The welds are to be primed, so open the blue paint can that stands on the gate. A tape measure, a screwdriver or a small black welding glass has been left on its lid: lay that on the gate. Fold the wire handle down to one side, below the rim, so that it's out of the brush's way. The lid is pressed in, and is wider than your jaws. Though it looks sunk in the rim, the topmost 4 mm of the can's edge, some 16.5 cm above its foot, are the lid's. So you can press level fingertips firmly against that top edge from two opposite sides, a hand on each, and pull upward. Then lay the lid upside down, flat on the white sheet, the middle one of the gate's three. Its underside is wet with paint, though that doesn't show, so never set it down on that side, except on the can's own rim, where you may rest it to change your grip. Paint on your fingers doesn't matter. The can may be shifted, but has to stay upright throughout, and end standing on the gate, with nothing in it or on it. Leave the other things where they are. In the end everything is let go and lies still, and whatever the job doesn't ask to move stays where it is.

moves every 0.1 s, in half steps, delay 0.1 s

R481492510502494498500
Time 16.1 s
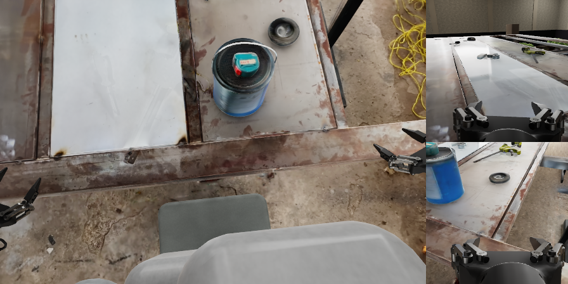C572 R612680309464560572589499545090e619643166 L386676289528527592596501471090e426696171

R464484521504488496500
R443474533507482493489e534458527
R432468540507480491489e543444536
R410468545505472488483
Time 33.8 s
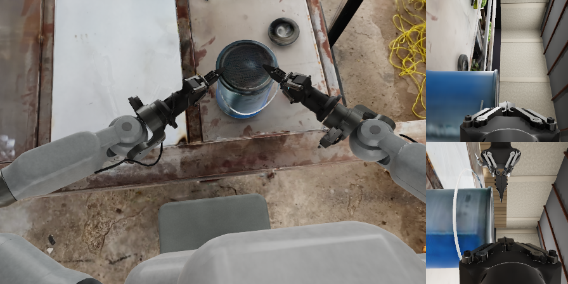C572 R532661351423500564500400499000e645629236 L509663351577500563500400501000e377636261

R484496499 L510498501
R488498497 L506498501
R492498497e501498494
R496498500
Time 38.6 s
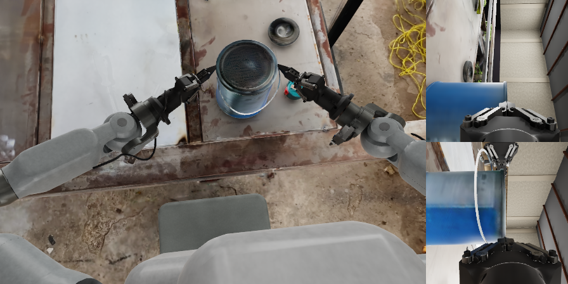C572 R542667354423499564500400499000e645629235 L504668355577500563500400500000e377637260

R479502484 L515502485
R470500477 L524500480
R459496468 L535498471
R447494461498494502500 L543498462
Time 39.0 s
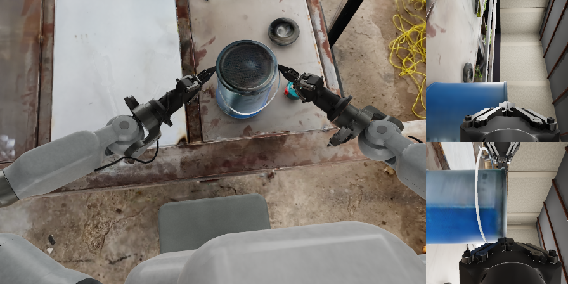C572 R542667354425499567499400498000e645629235 L504668355575500566500400500000e377637260

R449494462498490502500 L541498463498508498500
R451494462498488502500 L541498463498510498500
R451494464498486502500 L541498465498512498500
R451494464498486504500 L541498465498512498500
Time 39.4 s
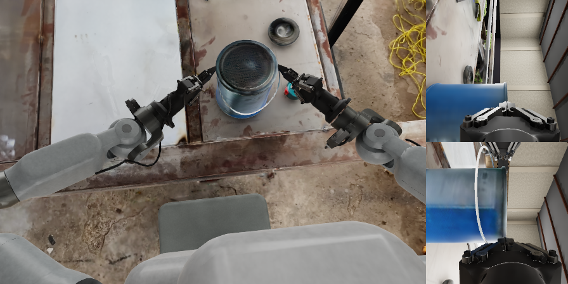C572 R542667354428500569499400498000e645629234 L504668355573500568501400499000e377637260

R451494464498486504500 L541498465498512498500
R451494464498486502500 L541498465498512498500
R451494464498486502500 L541498465498512498500
R451494464498486504500 L541498465498512498500
R464496473498486504500 L532498475498512498500
R476500480498486502500 L522500482498512498500
R485502489498486502500 L513500491498512500500
R496502498498490502500 L504500498498510500500
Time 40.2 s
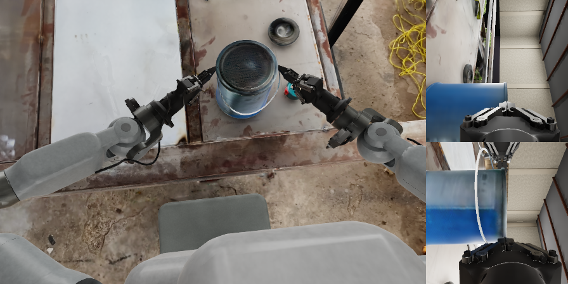C572 R542668354425499566500400499000e645629234 L504668355576500566500400500000e377637260

R500502500500494500500 L500500500
R502502502 L498502504
R500502500 L500500502
R498500498 L502500500
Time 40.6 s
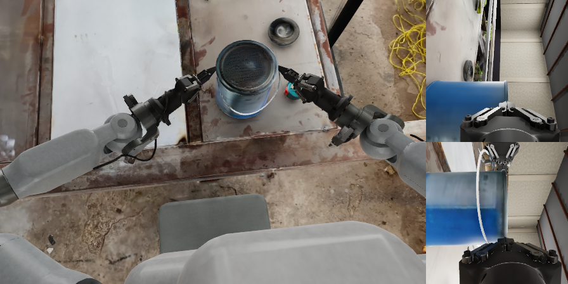C572 R542668354423499564500400499000e645629235 L504668355578500563500400500000e377637260

R493500493 L506500497
R489500491 L511500493
R479498484 L517500487
R470498479 L526500480
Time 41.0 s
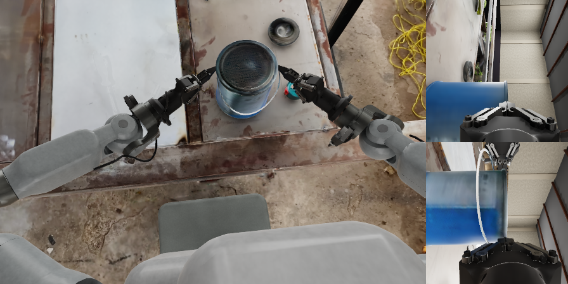C572 R542668354424499565500400499000e645629235 L504668355576500564500400500000e377637260

R458494470 L535498471
R447490461498494502500 L546496460
R449490462498490502500 L545496462500508500500
R451492464498486504500 L543496462498510498500
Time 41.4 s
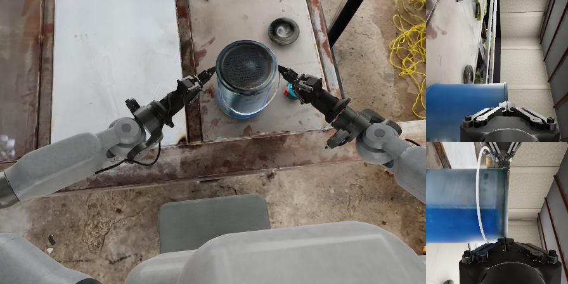C572 R542668354427500569499400499000e645629234 L504668355574500568501400499000e377637260

R451492464498486504500 L543496464498512498500
R451492464498486504500 L543496464498514498500
R451492464498486504500 L543496464498514498500
R451492464498486504500 L543496464498514498500
R451492464498486504500 L543496464498514498500
R451492464498486504500 L543496464498514498500
R451490464498486502500 L543494464498514498500
R449490464498486502500 L545492464498514498500
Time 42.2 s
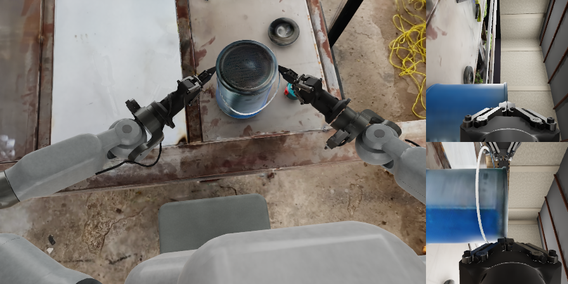C572 R542668354428500569499400499000e645629234 L504668355573500568501400499000e377637260

R447490461500486504500 L545492464498514498500
R447490461500486504500 L543490464498514498500
R445486461500484504500 L545484464498514498500
R445482463498484502500 L545480464498512498500
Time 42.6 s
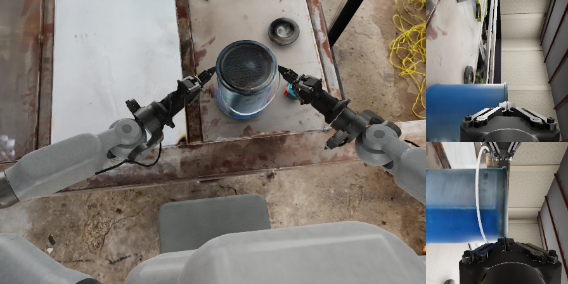C572 R542668354428500569499400499000e645629233 L504668355573501568501400500000e377637260

R443478463498484502500 L545476464500512498500
R443472463500484504500 L545472462500514496500
R443470461501484506500 L545468462502514496500
R443466461501484506500 L547464462502514496500
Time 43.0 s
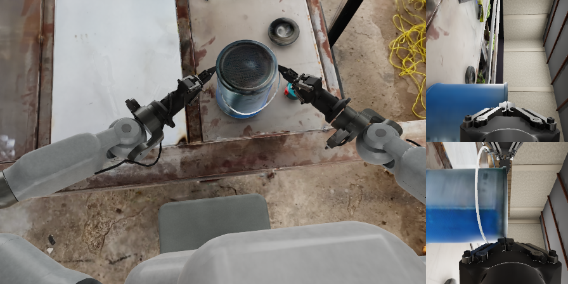C572 R542668354428502570498400500000e645629233 L504668355573503569502400501000e377637260

R445462461502484504500 L547460462502514494500
R445458461502484504500 L545458464502514494500
R447456461503484506500 L543458464504514494500
R449456460503484508500 L541458463504514494500
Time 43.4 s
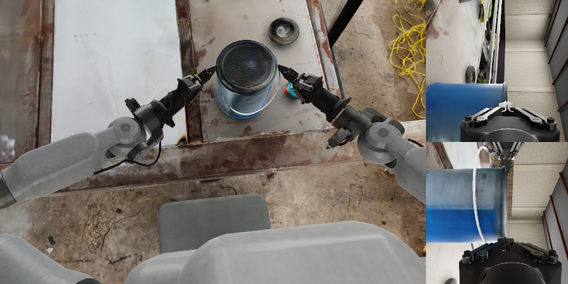C572 R542666354428503570497400501000e645630232 L504665355573502569502400501000e377636260

R447478457499484506500 L541482461500514498500
R447484461500484504500 L541488463500514498500
R447484461500484504500 L541488463500514498500
R447484461500484504500 L541488463500514496500
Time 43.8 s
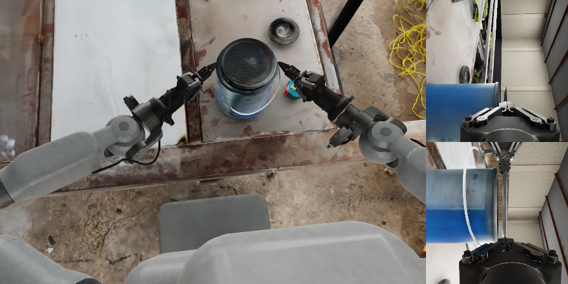C572 R542664354428501569499400500000e645630231 L504663355573501568501400500000e376635259

R447484461500484502500 L541488465500514496500
R447486461500486502500 L541490465500512498500
R447486461500486504500 L541490465500512498500
R447486461500484504500 L541490465500512498500
R447486461500484504500 L541490465500514498500
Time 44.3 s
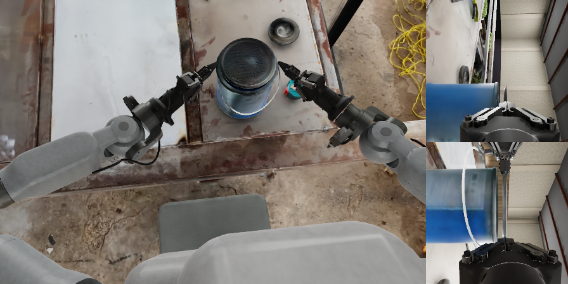C572 R542663354428501569498400500000e645630230 L504663355573501568501400500000e376635259

R447488461500484504500 L541490465500514498500
R447488461500484504500 L541490463500514498500
R447488461500484504500 L541490463500512498500
R447488463500484504500 L541490465500512498500
R453492466500484504500 L527490468500512498500
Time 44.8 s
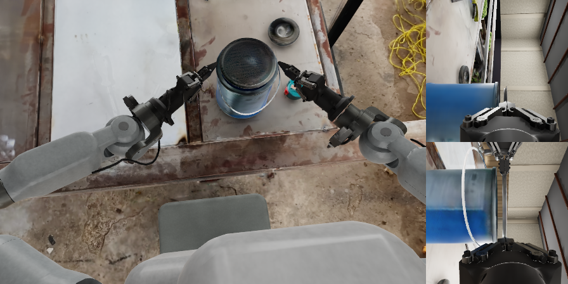C572 R542663354428501569499400500000e645630231 L504663354573501568501400500000e376635259

R456496470500484502500 L513492469500514498500
R449500468500486502500 L497494466500512498500
R441504463500488502500 L481498466500508498500
R441508461500490502500 L481504468500506498500
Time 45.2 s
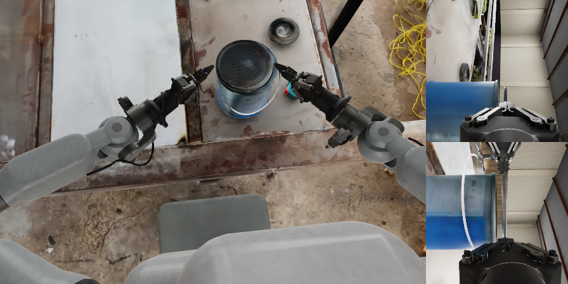C572 R537663352425500567500400499000e645630232 L500663351576500566500400500000e374635255

R447510465498492500500 L486508473
R460512473498494500500 L498512480
R470510477500494502500 L505514484
R489508489500492502500 L500510496
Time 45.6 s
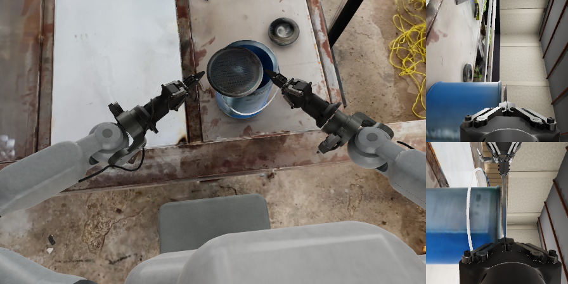C572 R534665349425499567500400499000e645629235 L496665349576500565500400500000e372635250

R502512498498492500500 L493508507
R514506501 L480500504500504500514
R524500500 L466494501500504500506e490482481
R539490493498502498514 L476498472502510500519e488480473
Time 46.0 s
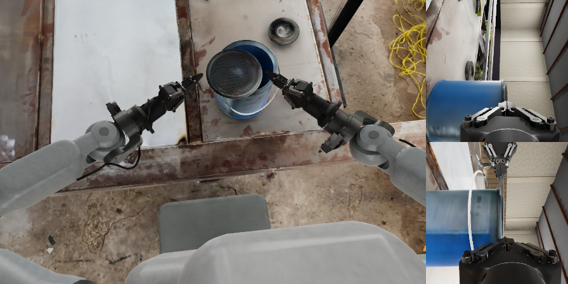C572 R535666349423500563500400500000e645629233 L493666348579500562499400500008e371634248

R545478486500502500514 L497502446502518502514
R544476480502502502528 L516506449498518502520
R540478475500502500519 L527500468500512500512
R536480473500502500527 L519500484500506500507
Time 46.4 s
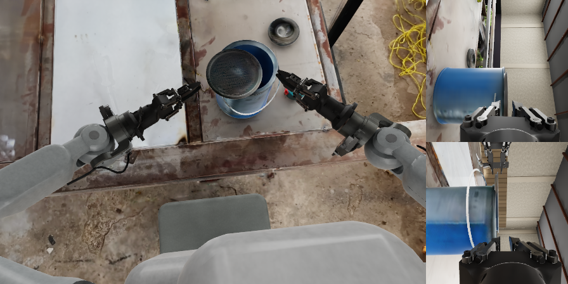C572 R542663344423500563500400500027e645631223 L494667339585500553500400500028e370632245

R538476475502502500519 L506500495
R536482475500500500528
R536480475500502500519
R532482479502502500522
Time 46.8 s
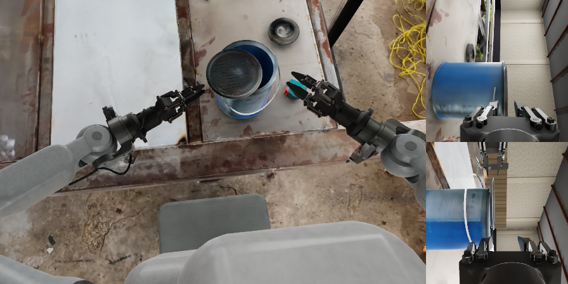C572 R549659339423500563500400500059e644632212 L495667338585500552500400500030e370632246

R526486482502502500513 Le501490506
R517494491500502500508 Le501490506
R506498495
hold
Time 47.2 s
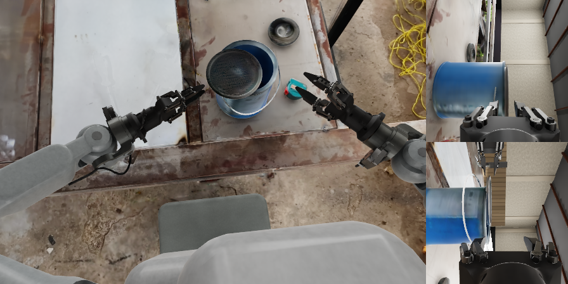C572 R553657337423500564500400499071e643632206 L495667338585501552500400501030e370631246

hold
hold
hold
hold
hold
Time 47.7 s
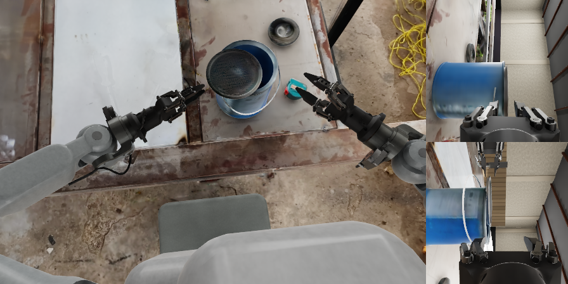C572 R552657337423500564500400499071e643632206 L495667338585500552500400500030e370631247

hold
L514500503
L528500504
L537502509
L541502515
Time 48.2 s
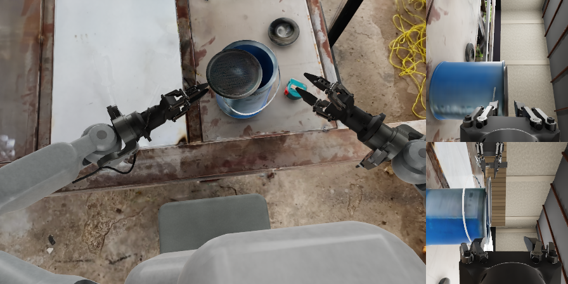C572 R552657337423500564500400499071e643632206 L499667339585500552500400500030e371631250

L537500517
L529500516
L515500511500500500471
L504502504500500500471
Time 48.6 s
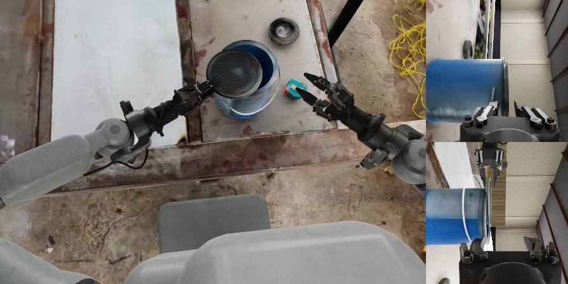C572 R552657337423500564500400500071e643632206 L506667343585500552500400500019e374632257

L498502502500500500482
L500500500500500500492
L500498500500500500491
L500498500502500500491
hold
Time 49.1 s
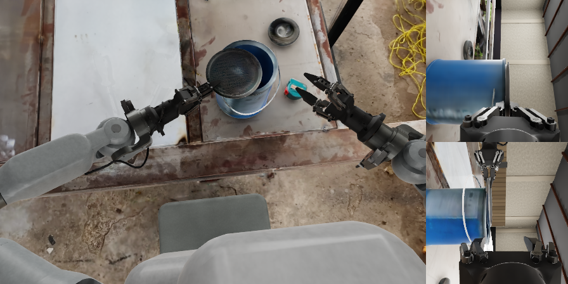C572 R552657337423500564500400500071e643632206 L506667343585500552500400500010e375632257

hold
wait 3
L492490495
L483480489
L464452477504500504491
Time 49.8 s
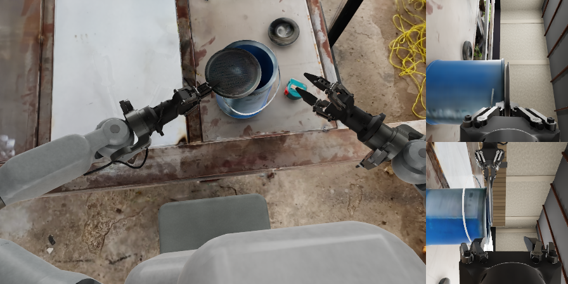C572 R552657337423500564500400500071e643632206 L504665342585500553500400500010e373631252

L449430466507500507491
L420428473524498520491
L403444482539496535491
L389472509554492551491
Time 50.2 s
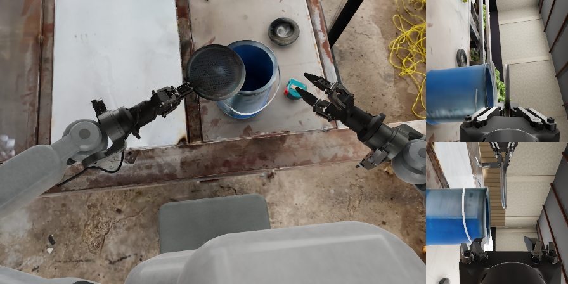C572 R552657337423500564500400500071e643632206 L488654337584505554516403484010e367627236

L390496523563492562491
L387510531565492564491
L389510531565494564491
L395516531561496567491
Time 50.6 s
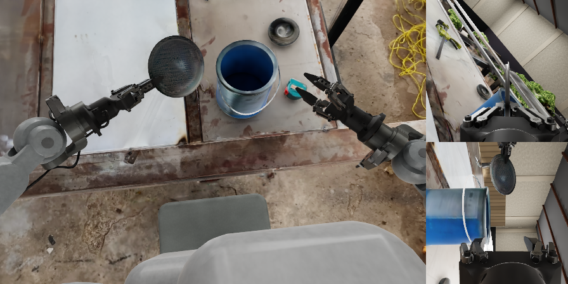C572 R552657337423500564500400500071e643632206 L469655341578514561553432449010e365627221

L399518530558498569491
L409520526557502567491
L416526523553502567491
L422532522550504568491
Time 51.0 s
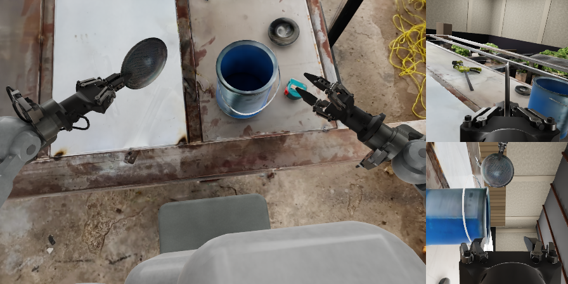C572 R552657337423500564500400500071e643632206 L447661346567525570572502431010e365628213

L426536520548506572491
L432546518546510576491
L438550517546512576491
L447560514542514578491
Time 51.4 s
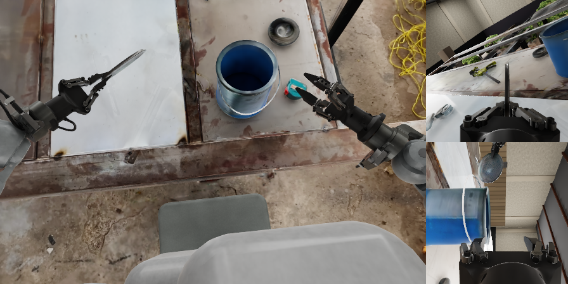C572 R552657337423500564500400500071e643632206 L434668350557533575552556436010e365629210

L453570508538514577491
L463566507532514573491
L472566504528516567491
L486564503522512548491
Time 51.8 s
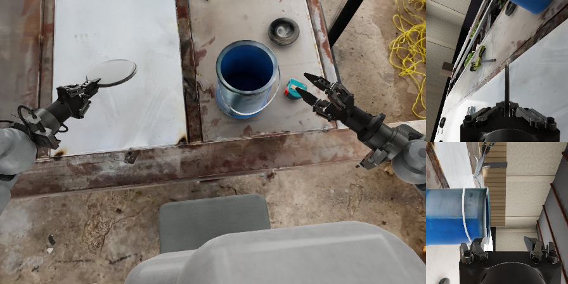C572 R552657337423500564500400500071e643632206 L424681352544540580503589454010e365629210

L494572499511508533491
L498556498505504516491
L498534500
L496516500
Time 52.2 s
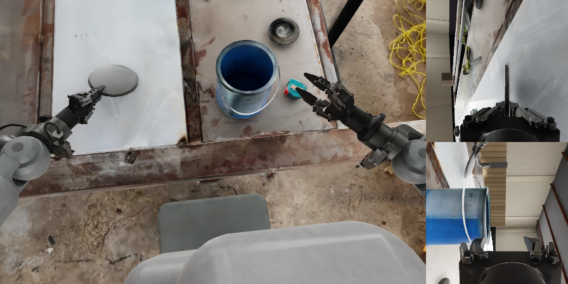C572 R552657337423500564500400500071e643632206 L423693352540542581482591462010e365629213

L498506500
hold
hold
L500500502498500502515
L502500504496500504515
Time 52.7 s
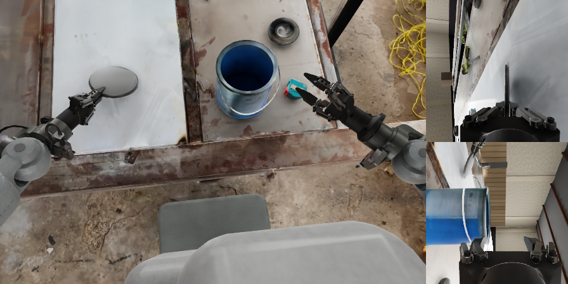C572 R552657337423500564500400500071e643632206 L423694352540543581481590461011e365629214

L500504502492500505520
L498512496485500507511
L495524488475500512521
L493530483469500515516
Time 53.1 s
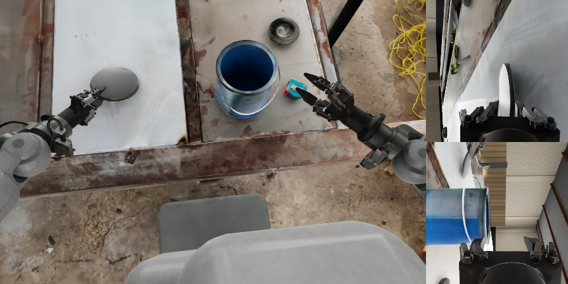C572 R552657337423500564500400500071e643632206 L422699351537555575476583450036e365628215

L488516475477500512514
L481508466483500509507
L478482454492500505511
L480452452498502502508
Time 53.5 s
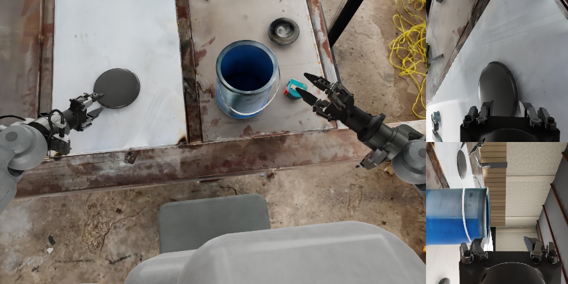C572 R552657337423500564500400500071e643632206 L418701343532567567471574439052e365629212

L482424456500502500519
L485408465502500498515
L492426479504500500514
L495454486502500500507
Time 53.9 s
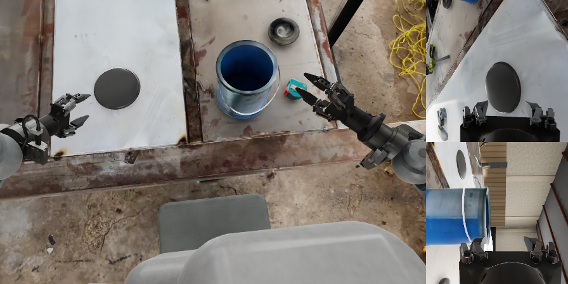C572 R552657337423500564500400500071e643632206 L414688336532567567471574440070e366631201

L501480492
L500490498
hold
hold
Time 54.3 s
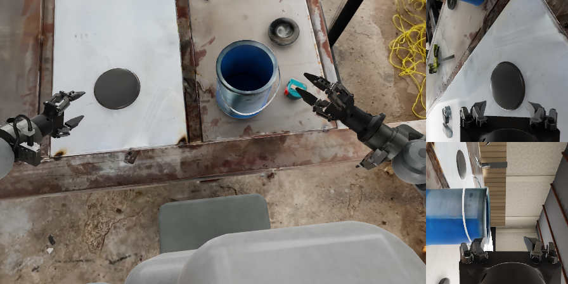C572 R552657337423500564500400500071e643632206 L414684335532567567471574440075e367632199

hold
hold
hold
hold
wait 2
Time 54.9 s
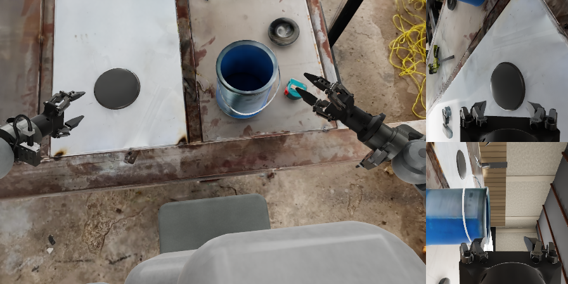C572 R552657337423500564500400500071e643632206 L414684335533567567471574440075e367632199

hold
hold
hold
hold
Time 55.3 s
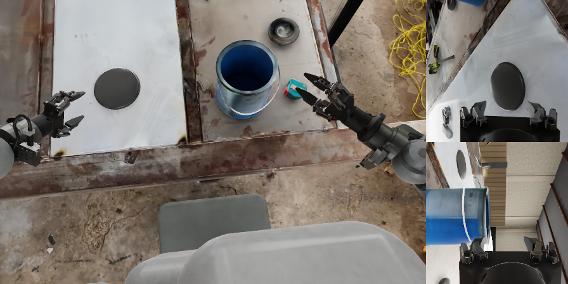C572 R552657337423500564500400500071e643632206 L414684335533567567471574440075e367632199

done
